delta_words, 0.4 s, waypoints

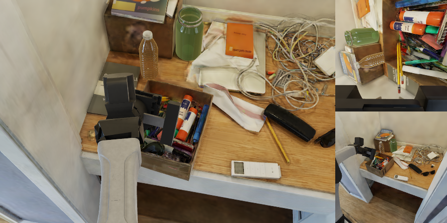R -97 626 444, 17 65 74, -19 76 -62, 34. Camera 816, 0 84 54, 100 0 0

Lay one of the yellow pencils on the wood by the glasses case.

R left 2 down 21 away 4 tipnear 2 cw 1 close 1
